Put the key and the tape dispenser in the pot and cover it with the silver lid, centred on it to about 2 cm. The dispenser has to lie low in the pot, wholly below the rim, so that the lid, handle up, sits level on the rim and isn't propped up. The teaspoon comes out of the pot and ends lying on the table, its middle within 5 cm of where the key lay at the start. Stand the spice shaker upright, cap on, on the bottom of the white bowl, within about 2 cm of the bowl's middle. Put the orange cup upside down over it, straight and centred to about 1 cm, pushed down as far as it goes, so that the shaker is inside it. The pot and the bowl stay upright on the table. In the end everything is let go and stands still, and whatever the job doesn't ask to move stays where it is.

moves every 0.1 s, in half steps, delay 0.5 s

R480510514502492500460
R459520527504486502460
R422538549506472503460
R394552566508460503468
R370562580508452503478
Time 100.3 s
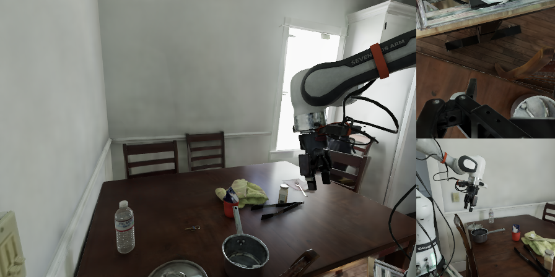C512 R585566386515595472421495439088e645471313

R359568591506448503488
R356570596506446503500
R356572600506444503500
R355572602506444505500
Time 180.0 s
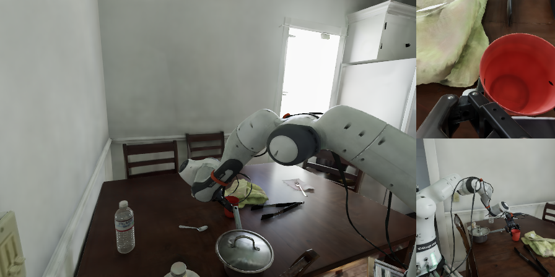C512 R534637476565571529540500408070e563525384

R420470386460472554490
R417492378458472552490
R420502376456472547490
R419506380457472545490
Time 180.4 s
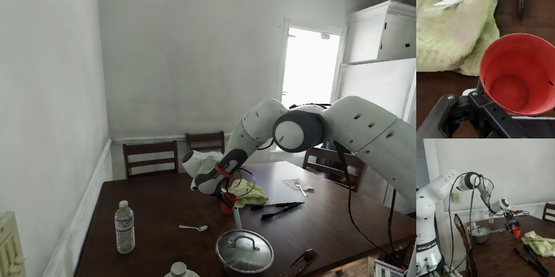C512 R528631476552580530548502412070e567516384

R418504386457472545490
R416502390455472545490
R416500392455472543490
R412502393453472541490
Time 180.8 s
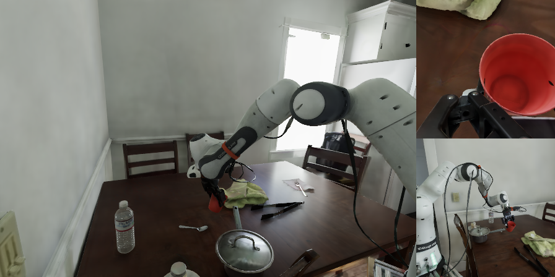C512 R513625464524595519560501420070e576503384

R407508397451472541490
R401514396447472538490
R406536411443470538490
R410556423442470536490
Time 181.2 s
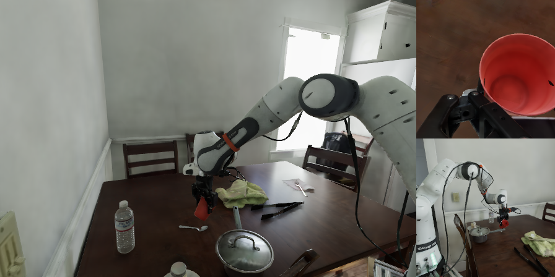C512 R498625449500600500571500430070e581501387

R433578450446474530490
R453594468453480525490
R472584483464488518490
R479566488475492511490
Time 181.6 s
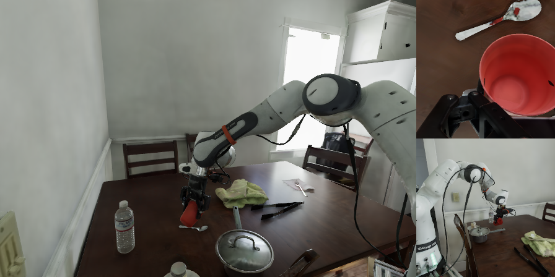C512 R485623433482595476581501441070e585504392

R485542486483494508490
R488524483487496505490
R490512481490496503490
R494506481490496501490
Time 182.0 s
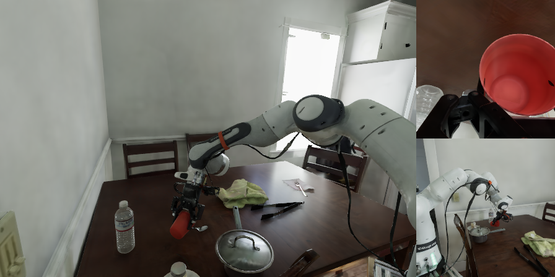C512 R477632426474585454588501452070e584519400

R496506481492496499490
R496508481492498499490
R496508479492498499490
R498510480492498499490
